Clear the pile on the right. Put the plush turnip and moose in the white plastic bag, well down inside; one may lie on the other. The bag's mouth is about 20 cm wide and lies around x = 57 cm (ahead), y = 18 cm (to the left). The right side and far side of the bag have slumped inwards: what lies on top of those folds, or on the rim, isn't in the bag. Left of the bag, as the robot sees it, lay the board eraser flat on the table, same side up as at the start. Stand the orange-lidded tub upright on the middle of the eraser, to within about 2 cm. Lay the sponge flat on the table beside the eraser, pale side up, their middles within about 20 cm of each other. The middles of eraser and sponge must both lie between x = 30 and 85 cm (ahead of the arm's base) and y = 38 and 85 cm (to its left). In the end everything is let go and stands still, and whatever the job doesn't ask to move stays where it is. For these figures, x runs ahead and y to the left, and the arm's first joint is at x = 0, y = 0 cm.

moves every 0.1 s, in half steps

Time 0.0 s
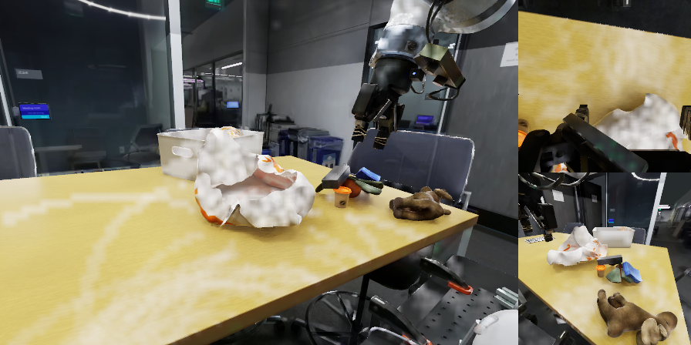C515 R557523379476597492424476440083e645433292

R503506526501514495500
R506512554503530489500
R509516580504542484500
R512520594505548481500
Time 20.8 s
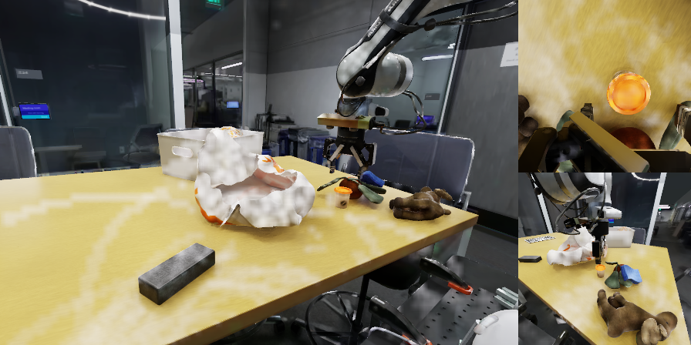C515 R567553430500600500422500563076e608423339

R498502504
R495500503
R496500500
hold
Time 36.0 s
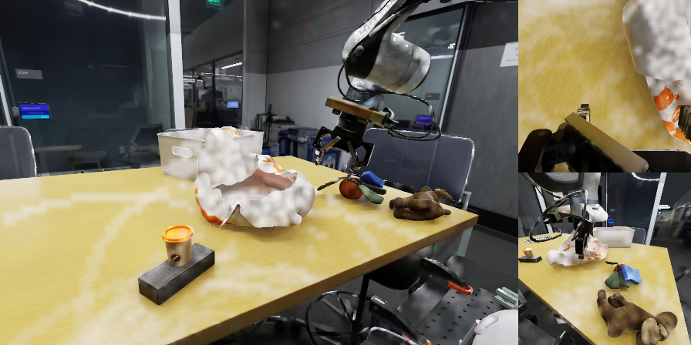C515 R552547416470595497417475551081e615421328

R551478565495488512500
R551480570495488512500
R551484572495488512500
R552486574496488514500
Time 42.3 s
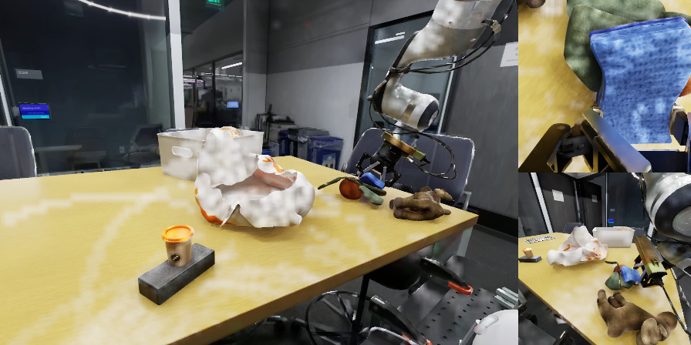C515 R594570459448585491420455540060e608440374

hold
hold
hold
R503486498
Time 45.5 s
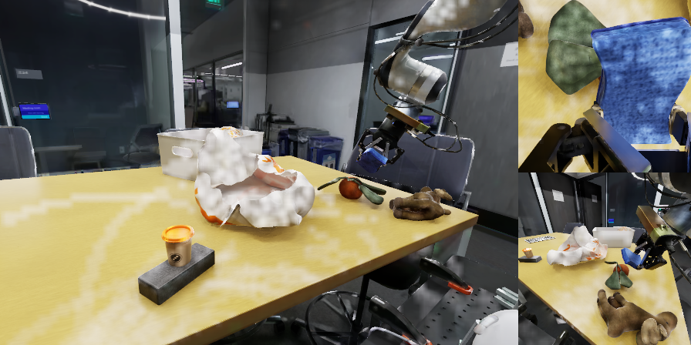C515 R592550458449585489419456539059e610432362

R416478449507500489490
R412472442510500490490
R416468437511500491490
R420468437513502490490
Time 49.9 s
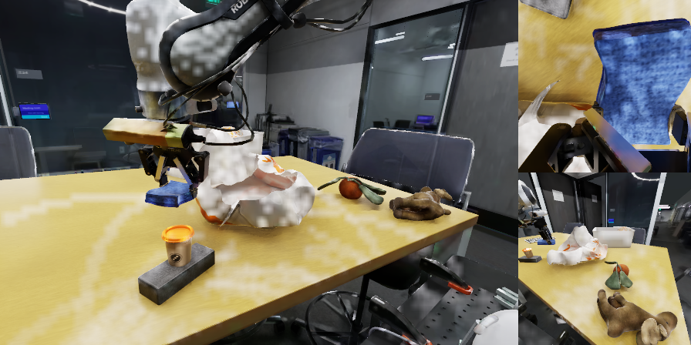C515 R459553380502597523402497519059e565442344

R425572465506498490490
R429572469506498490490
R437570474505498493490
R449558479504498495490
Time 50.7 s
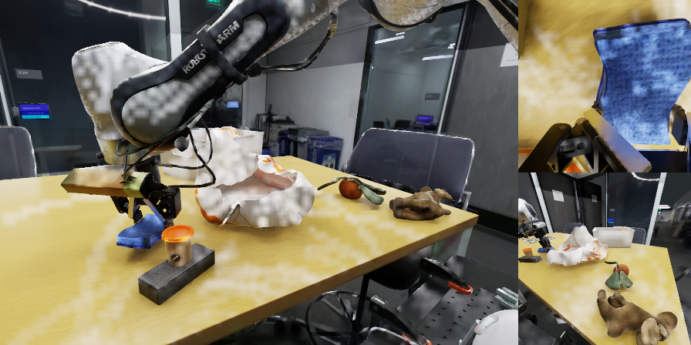C515 R448570375507596526402502518059e551456344

R486526492
R487524489
R487522489
R487522489
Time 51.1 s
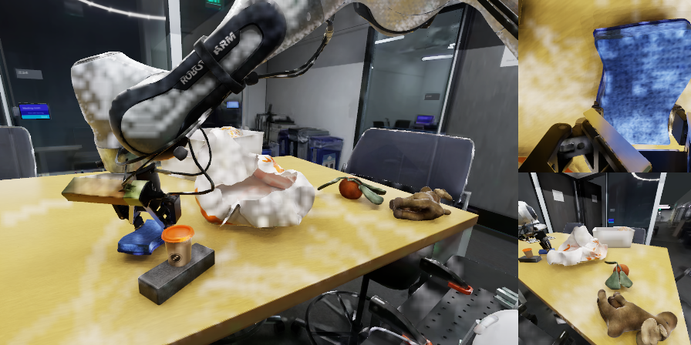C515 R448573375508596526402503519059e550458344

R485522490
R485518490
R485514490
R485508490499498503525
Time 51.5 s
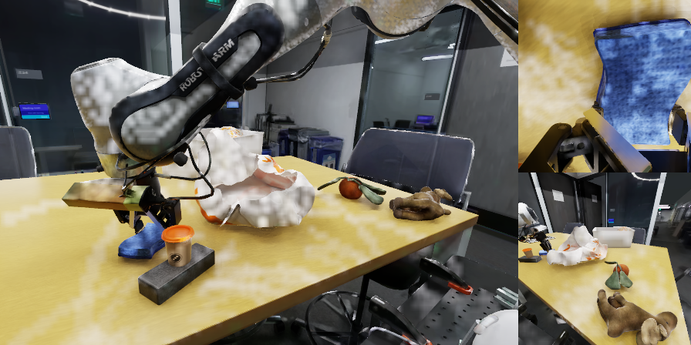C515 R448575375509596526402504519059e549459344

R485504490499498503525
R485504490499498503525
R490504490499498503519
R493504492499498503510
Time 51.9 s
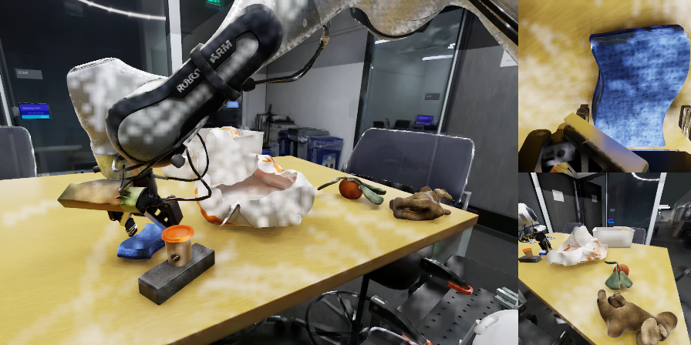C515 R446575374507596527402503518083e548460343

R498504497
hold
hold
hold
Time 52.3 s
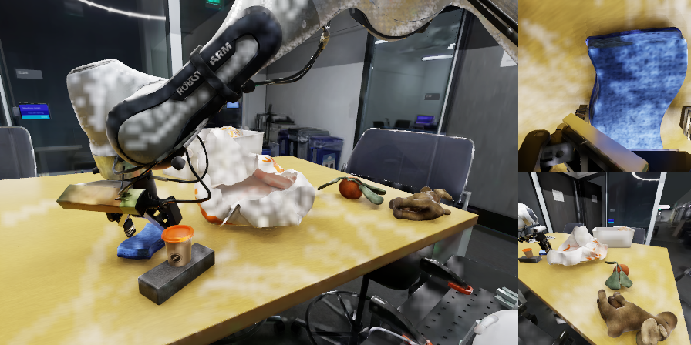C515 R446576374507596527402502517083e549460343

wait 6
R511462496
R518426495
R542414501498488497500
R568416507495476491500
R595428513495468487500
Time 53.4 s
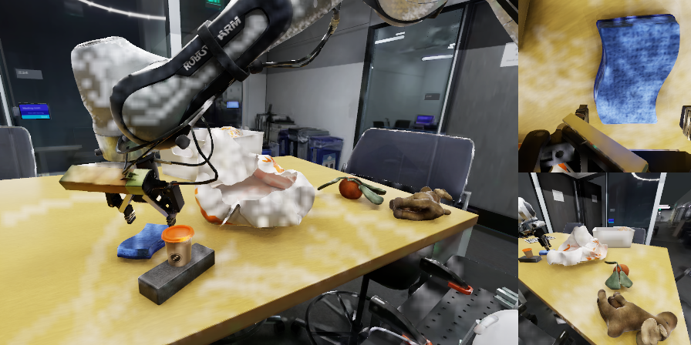C515 R448567375505596527401502512083e553454343

R609442518493466488500
R613448516493464488500
R611450513492464491500
R608450512492462491500
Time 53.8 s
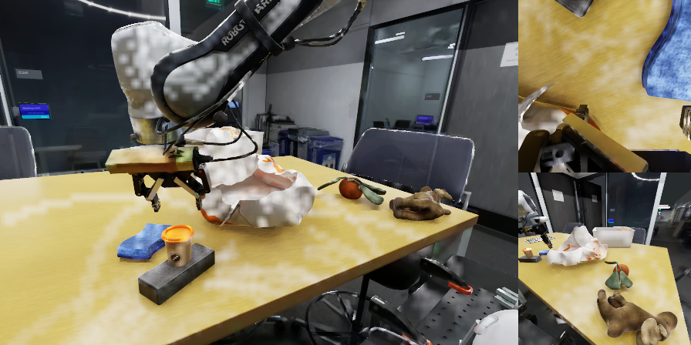C515 R462560380506596526400508496083e563444343

R606448509493462492500
R604448510493462492500
R604448510493462492500
R603450511494462494500
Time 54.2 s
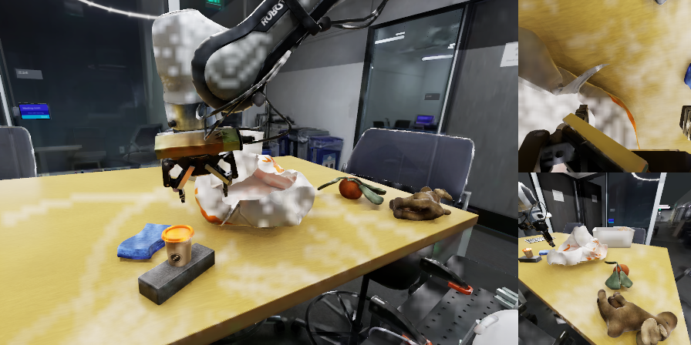C515 R475555383506597524403512478083e573435342

R602452513494462494500
R602454513494464494500
R602456513494464494500
R602458513496464493500
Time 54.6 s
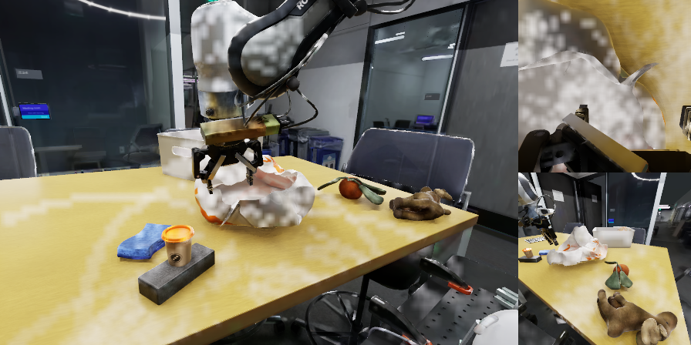C515 R489550387506597522408514463083e584429339

R600460514496462493500
R600462514496462493500
R599464517497462495500
R600468519497460495500
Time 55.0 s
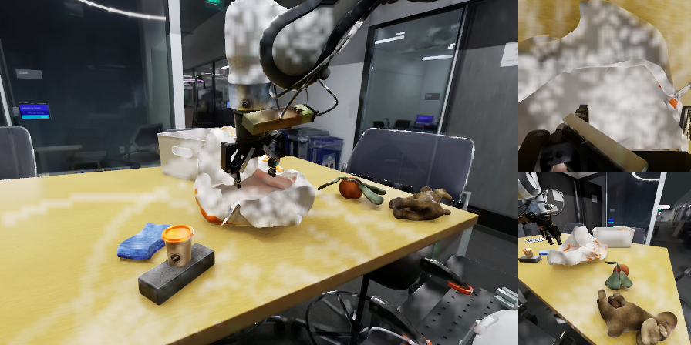C515 R503547390506598520417516447083e594425335

R601470520497460495500
R601472520497460495500
R600474521497460495500
R597476521497460495500
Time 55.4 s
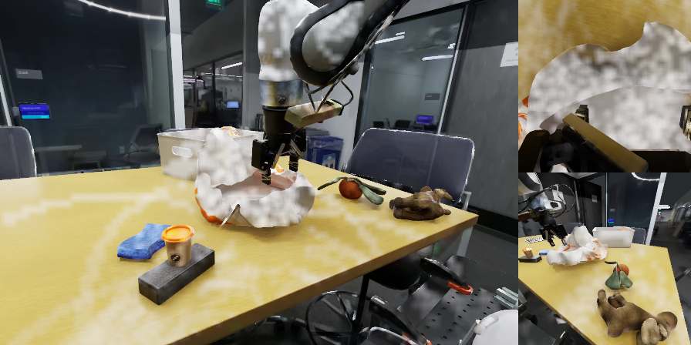C515 R517545394507598519428518433083e603422330

R597478521497460495500
R595480522497460495500
R596482523497460495500
R594482524497462495500
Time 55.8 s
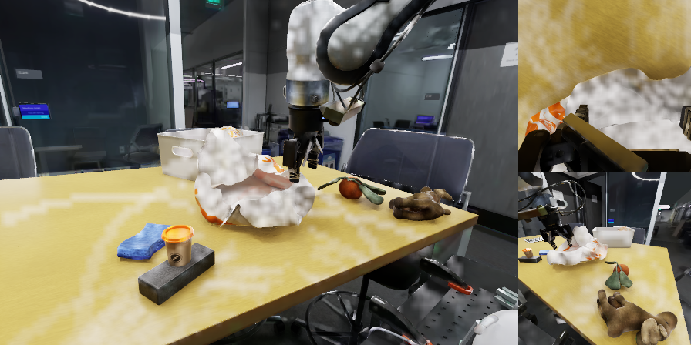C515 R531544398507598517442518420083e611421326

R594482524497462495500
R594482523498462497500
R592482524498462497500
R593484525500460496500
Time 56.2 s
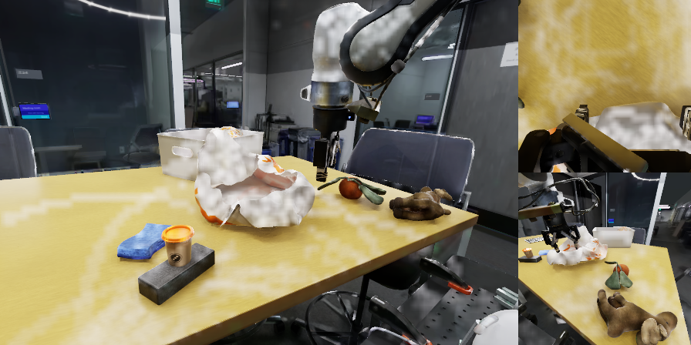C515 R545544401508599515457517411083e618421322

R594484527500460496500
R595484529501458493500
R597484532501458493500
R597484532502458492500
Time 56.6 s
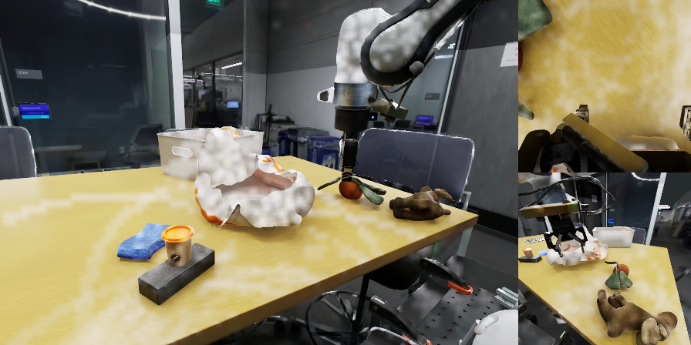C515 R559545404507599513474514404083e624422319

R598486534502458492500
R599486533502458492500
R599488533502460492500
R599488533502462492500
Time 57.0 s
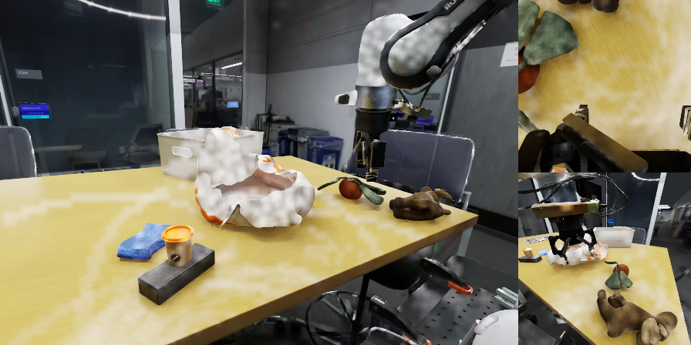C515 R573546408508599512492513401083e629423316

R598488534502462492500
R599488536502462492500
R599490536502464492500
R600490538502464492500
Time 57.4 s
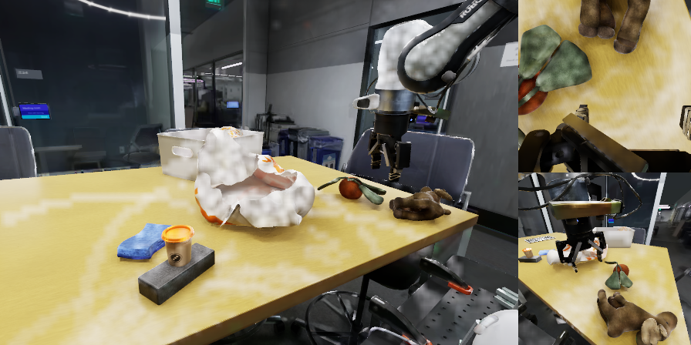C515 R586547412509599511509510401083e633424315

R600492538502462492500
R600492538502462492500
R600494538502462492500
R600494538502462492500
